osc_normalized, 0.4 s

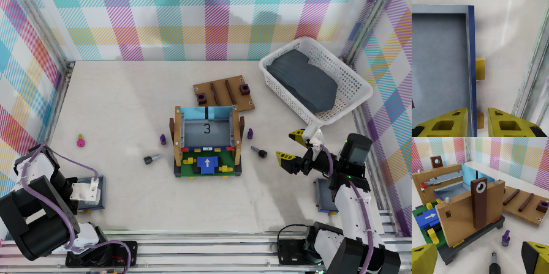R 259 -228 190, 59 78 -21, 80 -60 0, 68. L 133 402 44, -16 -4 -99, -98 -12 16, 16. Camera -159 -6 967, 50 1 -87, -1 -100 -1

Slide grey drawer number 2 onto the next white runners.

[0.000, 0.000, 0.000, 0.000, 0.000, 0.000, -0.48, -0.012, -0.001, -0.064, 0.015, 0.008, -0.003, 0.64]
